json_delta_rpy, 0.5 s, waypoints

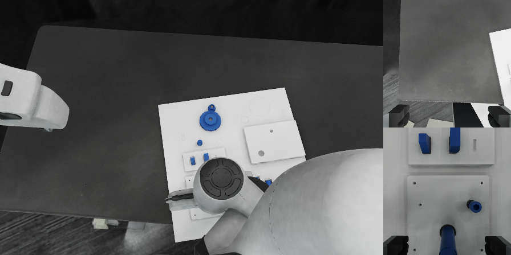R 244 -4 55, 0 0 -100, 18 -98 0, 75. L 329 344 325, 1 1 -100, -4 -100 -1, 78. Camera 150 41 807, 35 1 -94, 3 -100 0

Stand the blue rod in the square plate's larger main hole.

{"right": {"position": {"x": 28.3, "y": -34.8, "z": 101.7}, "rotation": {"roll": -0.1, "pitch": 0.1, "yaw": 0.0}, "grip": 0.98}, "left": {"position": {"x": 0.1, "y": 0.0, "z": 0.0}}}
